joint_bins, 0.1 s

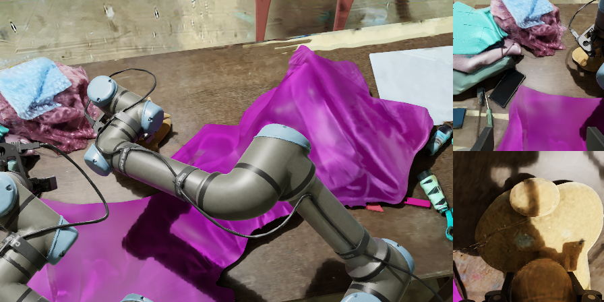R joints -44 -140 -59 -76 75 -74, 685 108 57, 13 -22 -97, 86 51 -1, 51. L joints -46 -53 -109 -85 72 41, 372 365 445, 50 3 -87, -1 -100 -3, 87. Camera -308 68 1720, 47 -10 -88, -20 -98 0

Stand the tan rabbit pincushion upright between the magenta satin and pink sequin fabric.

128 129 127 129 127 129 254 128 128 128 128 128 128 254
